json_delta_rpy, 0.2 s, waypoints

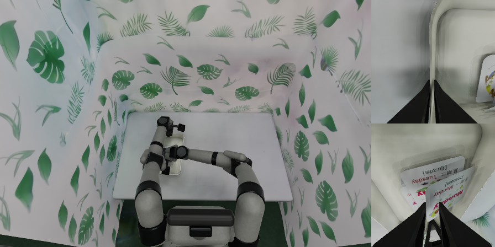R 428 169 64, 32 19 -93, 4 98 22, 19. L 589 168 29, -5 0 -100, -100 7 5, 5. Camera -107 26 1242, 54 2 -84, 1 -100 -2

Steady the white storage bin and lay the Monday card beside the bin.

{"right": {"position": {"x": -2.2, "y": 8.1, "z": 9.5}, "rotation": {"roll": 6.7, "pitch": -0.3, "yaw": -4.2}}, "left": {"position": {"x": 0.7, "y": 1.6, "z": -0.9}, "rotation": {"roll": -0.3, "pitch": -0.1, "yaw": -0.1}, "grip": 0.00}}
